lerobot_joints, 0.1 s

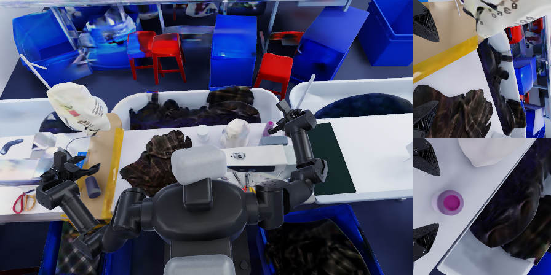R joints -39 -46 21 -70 1 45 65, 567 -439 104, 38 31 -87, 63 -78 -1, 78. L joints 9 31 53 -101 -7 35 -87, 373 551 199, 71 -41 -57, -48 -88 3, 92. Camera -188 -27 1308, 51 -1 -86, -5 -100 -2
{"right_j1.pos": -38.6, "right_j2.pos": -46.3, "right_j3.pos": 21.1, "right_j4.pos": -70.2, "right_j5.pos": 0.8, "right_j6.pos": 45.0, "right_j7.pos": 64.8, "right_grip.pos": 84, "left_j1.pos": 8.6, "left_j2.pos": 30.5, "left_j3.pos": 52.6, "left_j4.pos": -101.3, "left_j5.pos": -7.3, "left_j6.pos": 35.0, "left_j7.pos": -87.2, "left_grip.pos": 100}

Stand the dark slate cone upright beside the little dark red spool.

{"right_j1.pos": -38.1, "right_j2.pos": -47.9, "right_j3.pos": 20.7, "right_j4.pos": -73.4, "right_j5.pos": 0.4, "right_j6.pos": 46.9, "right_j7.pos": 66.1, "right_grip.pos": 100, "left_j1.pos": 8.6, "left_j2.pos": 30.5, "left_j3.pos": 52.6, "left_j4.pos": -101.3, "left_j5.pos": -7.3, "left_j6.pos": 35.0, "left_j7.pos": -87.2, "left_grip.pos": 100}
